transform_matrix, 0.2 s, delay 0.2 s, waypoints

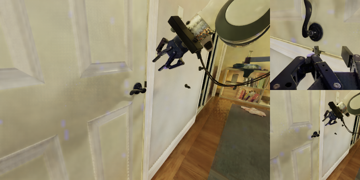R 744 -8 266, 73 9 -67, 68 -1 74, 45. Camera 470 448 314, 64 -70 -31, -74 -67 0
matrix: -0.064 0.677 0.734 0.744 0.996 -0.007 0.094 -0.008 0.069 0.736 -0.673 0.266; gripper: 0.045

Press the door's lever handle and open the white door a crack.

matrix: -0.039 0.668 0.743 0.751 0.997 -0.029 0.078 0.032 0.073 0.744 -0.665 0.223
